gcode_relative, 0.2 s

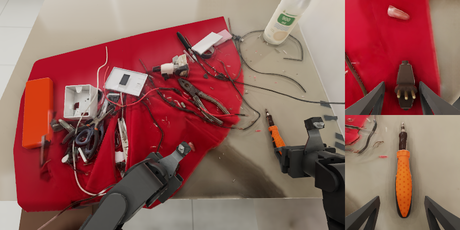R 482 -164 58, 54 -1 -84, 6 -100 4, 61. L 439 165 16, 29 -30 -91, -74 -67 -1, 47. Camera 347 174 568, 43 -4 -90, -2 -100 4

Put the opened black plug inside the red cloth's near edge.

T1 G91 G1 X6.4 Y-0.6 Z-12.4 A0.1 B2.2 C0.1 S61.7
T2 G91 G1 X-8.7 Y7.0 Z21.0 A0.1 B-0.4 C0.4 S48.2
